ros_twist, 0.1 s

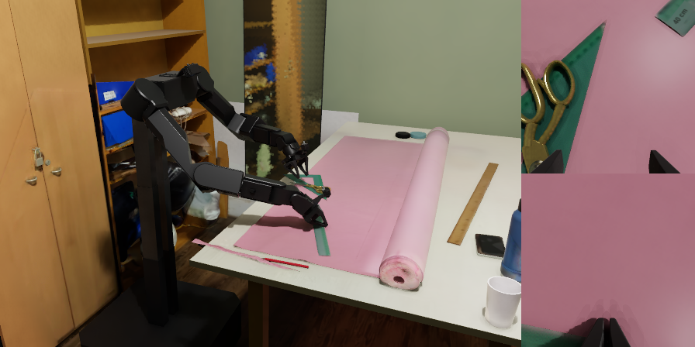R 662 -82 15, 61 35 -71, 50 -87 1, 3. L 487 232 79, 56 -31 -76, -48 -88 1, 50. Camera 996 -1663 796, -33 88 -34, 94 35 0

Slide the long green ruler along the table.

right_twist: {linear: {x: -0.019, y: -0.001, z: 0.000}, angular: {x: 0.00, y: 0.00, z: 0.00}}
right_gripper: {position: 0.004}
left_twist: {linear: {x: -0.020, y: -0.133, z: 0.018}, angular: {x: -0.05, y: -0.10, z: -0.72}}
left_gripper: {position: 0.064}
